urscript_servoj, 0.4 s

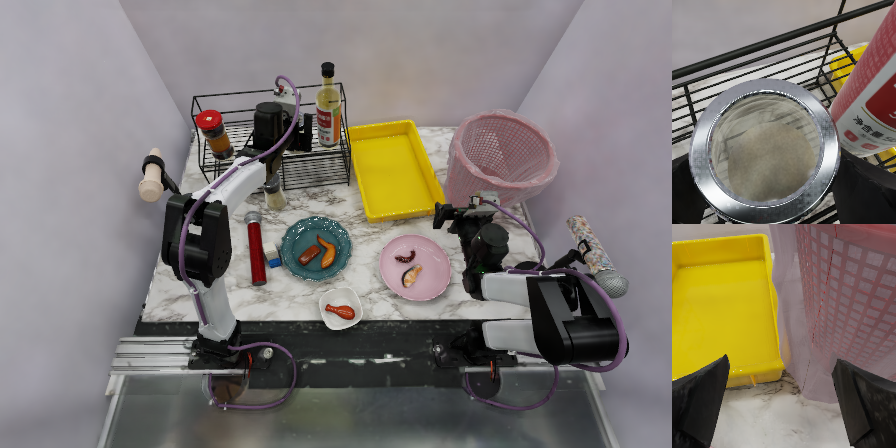R joints 3 78 11 65 2 0, 358 -285 128, 100 3 -3, 3 -100 -1, 88. L joints -15 111 86 6 0 -1, 562 150 200, 91 -26 -32, -27 -96 1, 83. Camera -113 44 852, 49 -1 -87, -1 -100 0
servoj([0.0606, 1.3534, 0.1902, 1.1397, 0.0370, 0.0015]) # right
rq_move(0) # right
servoj([-0.2661, 1.9347, 1.5053, 0.1065, 0.0086, -0.0089]) # left
rq_move(14) # left

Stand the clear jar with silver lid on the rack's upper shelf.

servoj([-0.2635, 1.9335, 1.5052, 0.0933, 0.0114, -0.0086]) # left
rq_move(0) # left
